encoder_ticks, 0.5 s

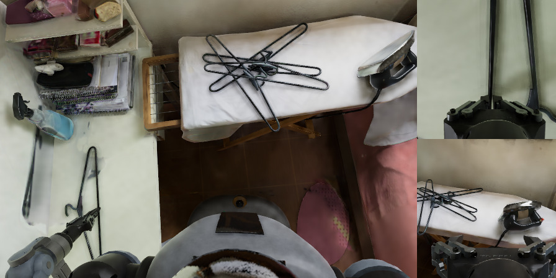R joints -128 51 109 121 51 -34 -50, 301 -467 238, 77 28 -58, 35 -94 1, 103. L joints 148 -55 -75 -108 119 -19 -23, 99 515 -64, 52 -9 -85, -17 96 -21, 8. Camera 143 0 869, 23 11 -97, 3 -99 -11
588,2632,3284,3426,2625,1660,1478,103,3727,1423,1199,821,3405,1836,1781,8

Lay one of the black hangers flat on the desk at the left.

588,2632,3284,3426,2625,1660,1478,103,3725,1428,1200,825,3403,1834,1779,23
